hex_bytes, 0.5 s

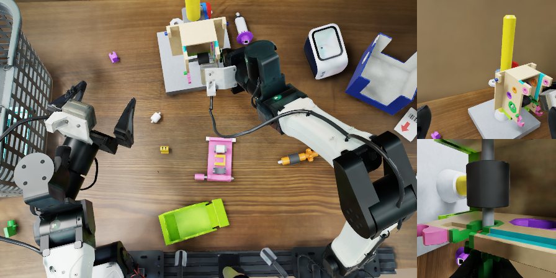R 42 753 440, -43 49 76, -9 -86 51, 14. L -188 587 258, 34 1 94, 94 1 -34, 94. Camera 903, 0 96 29, 100 0 0

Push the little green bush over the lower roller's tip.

7F67F17D97CD80B7FBFFF80080080080080080014B
